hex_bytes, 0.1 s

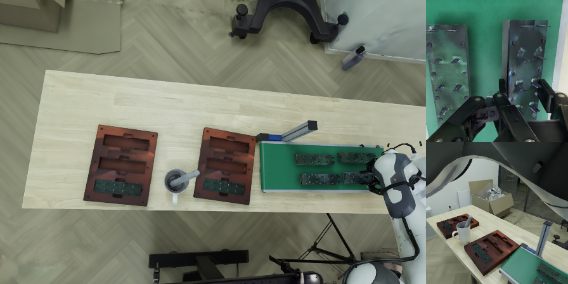R 781 914 69, 2 100 -1, -1 -1 -100, 42. Camera 1004, 18 96 20, 98 -18 0

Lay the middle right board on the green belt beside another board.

800800800800800800F8A
